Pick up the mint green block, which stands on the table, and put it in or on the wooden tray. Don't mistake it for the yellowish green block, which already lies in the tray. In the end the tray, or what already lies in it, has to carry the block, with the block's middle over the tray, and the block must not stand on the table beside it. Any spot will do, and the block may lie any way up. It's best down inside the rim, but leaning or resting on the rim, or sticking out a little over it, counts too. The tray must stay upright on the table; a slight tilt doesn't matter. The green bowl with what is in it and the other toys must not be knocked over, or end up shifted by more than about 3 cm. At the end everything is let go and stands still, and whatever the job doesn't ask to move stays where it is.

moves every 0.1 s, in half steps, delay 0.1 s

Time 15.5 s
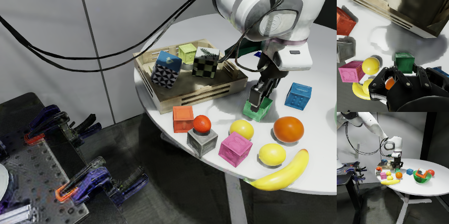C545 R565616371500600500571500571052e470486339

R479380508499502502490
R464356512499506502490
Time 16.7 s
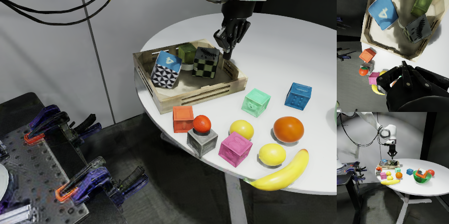C545 R541588390498600500574502568000e451463341

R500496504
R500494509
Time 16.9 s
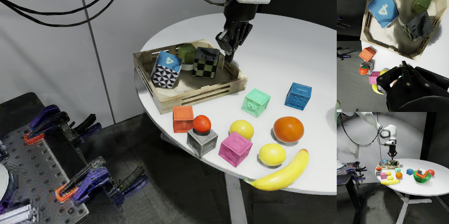C545 R541589389498600499574502567000e451464341

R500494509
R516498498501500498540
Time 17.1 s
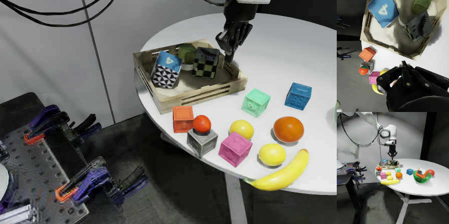C545 R541589389498600499574502567000e451464341

R532504488501498498540
R551510475501498498540
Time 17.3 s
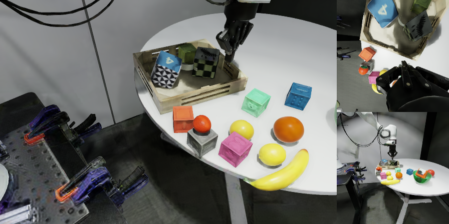C545 R542589389498600500574502568008e452464341

R567516464501498498540
R575522459503498499540
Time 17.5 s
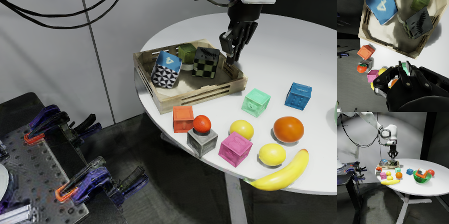C545 R545589387499600499573501568026e453465341

R576524462502498501540
R575528466502498501540
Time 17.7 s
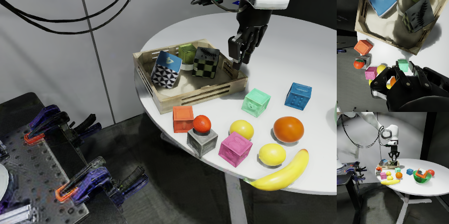C545 R551591384500600499573501569044e456467340

R570530470502498501540
R566538475502498501531
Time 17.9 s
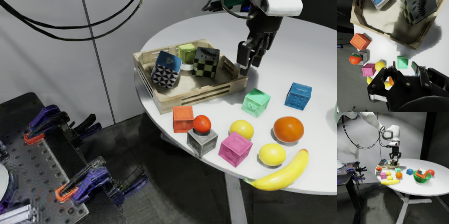C545 R557593379500600499572501569067e460471340

R560544479504496502522
R547548488504498502512
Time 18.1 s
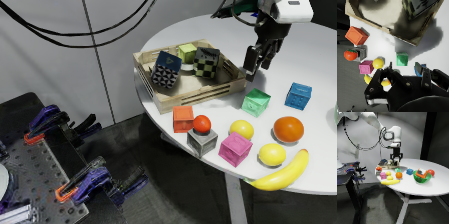C545 R560595377500600499572501570081e462474340

R533548495
R521532503
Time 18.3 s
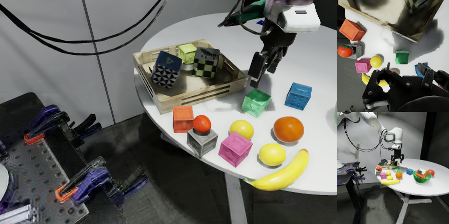C545 R564599375500600498571501570089e464477340

R514516508
R510504511
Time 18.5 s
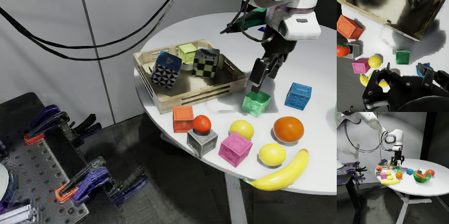C545 R565603375500600498571502571089e466480340

R508496510
R506496507
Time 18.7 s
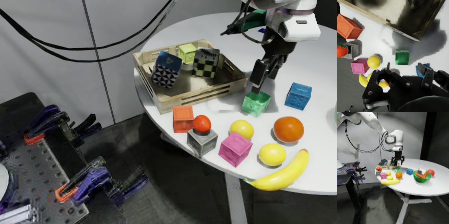C545 R565603375500600498571501571089e466480340

R504496506
R503498503
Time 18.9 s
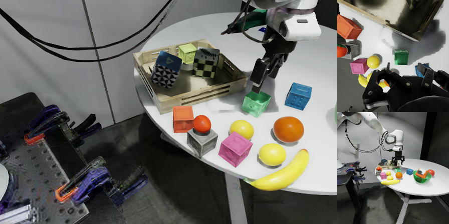C545 R565602376500600499571501571089e466480340

hold
hold
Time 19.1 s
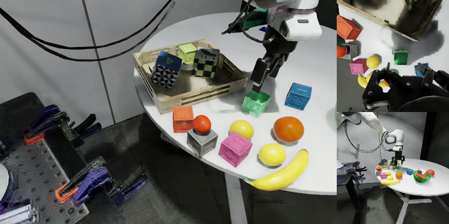C545 R566602376500600500571500570089e466480340

hold
hold
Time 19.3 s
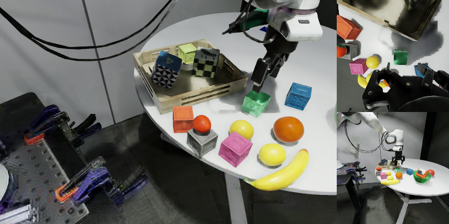C545 R566602376500600500571500570089e467480340

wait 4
R498512499
R496524498500498500500
R496542498
R498554499
